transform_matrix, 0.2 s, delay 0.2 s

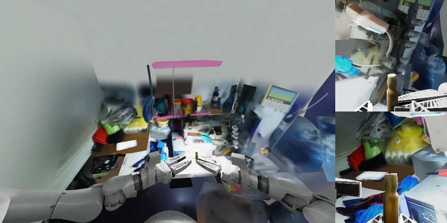R 384 -149 158, 54 81 -24, 77 -59 -24, 14. L 368 -72 188, 46 -88 -11, -81 -47 36, 38. Base. Camera 47 26 659, 87 0 -49, 0 -100 0
right matrix: 0.338 0.770 0.542 0.384 0.052 -0.590 0.806 -0.149 0.940 -0.244 -0.239 0.158; gripper: 0.014
left matrix: 0.375 -0.805 0.459 0.368 0.075 -0.467 -0.881 -0.072 0.924 0.365 -0.114 0.188; gripper: 0.038
base: 0.000 0.000 0.000

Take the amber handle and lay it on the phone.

right matrix: 0.349 0.760 0.548 0.382 0.030 -0.593 0.804 -0.144 0.937 -0.264 -0.230 0.160; gripper: 0.000
left matrix: 0.373 -0.807 0.458 0.367 0.075 -0.466 -0.882 -0.073 0.925 0.363 -0.113 0.188; gripper: 0.037
